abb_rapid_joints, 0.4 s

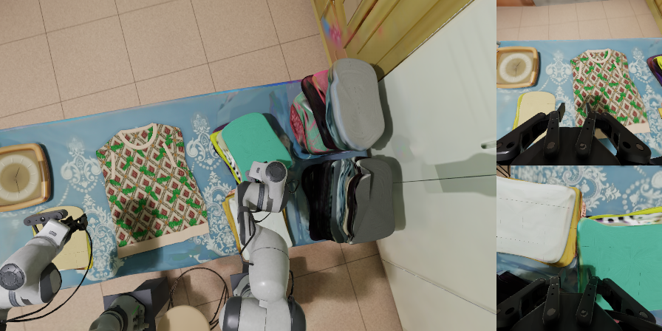R joints -13 8 -3 -132 -1 139 -124, 503 -459 153, 0 0 -100, 96 29 0, 50. L joints -4 -33 3 -151 5 141 -6, 460 299 340, 38 0 -92, 1 -100 0, 49. Camera 448 -352 1437, 10 -2 -100, -16 -99 0
T_ROB_R: MoveAbsJ [-13.1,7.9,-3.4,-131.5,-0.7,139.1,-123.7], vmax, fine, tool0;
T_ROB_R: g_MoveTo 49.6;
T_ROB_L: MoveAbsJ [-4.0,-32.5,2.7,-151.2,4.5,140.8,-5.7], vmax, fine, tool0;
T_ROB_L: g_MoveTo 49.2;

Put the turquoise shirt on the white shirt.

T_ROB_R: MoveAbsJ [-12.9,10.3,-3.4,-130.3,0.2,140.1,-123.5], vmax, fine, tool0;
T_ROB_L: g_MoveTo 49.5;
